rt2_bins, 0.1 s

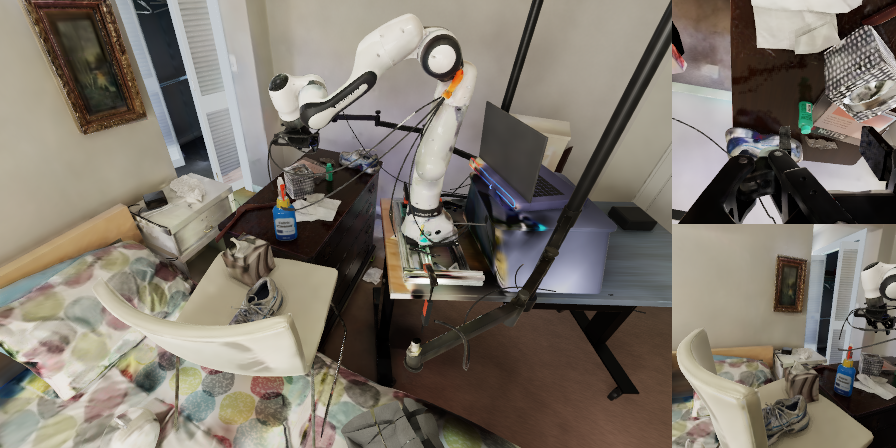R 458 -152 337, -16 -49 -86, 97 -23 -5, 51. Camera 285 1052 902, 4 -79 -62, -100 -5 0

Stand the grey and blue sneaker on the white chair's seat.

0 119 107 120 123 132 111 100
